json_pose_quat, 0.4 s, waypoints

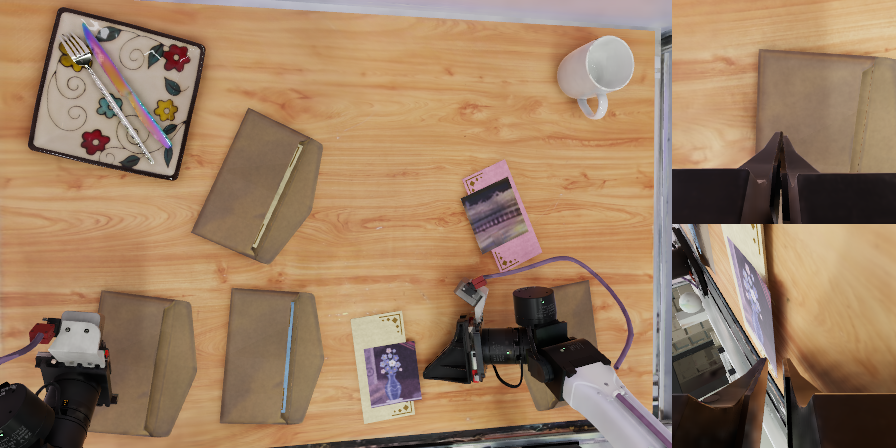R 188 -116 21, -11 85 -51, 6 -51 -86, 14. L 256 391 70, 60 -8 -80, -10 -99 2, 0. Camera 448 204 857, -2 -18 -98, 1 -98 18
{"right": {"position": [0.188, -0.116, 0.021], "rotation": [0.491, -0.868, -0.055, 0.034], "gripper": 0.014}, "left": {"position": [0.256, 0.391, 0.070], "rotation": [0.027, 0.947, -0.042, 0.317], "gripper": 0.000}}

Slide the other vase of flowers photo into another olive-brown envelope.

{"right": {"position": [0.186, -0.101, 0.013], "rotation": [0.493, -0.868, -0.058, 0.034], "gripper": 0.015}}
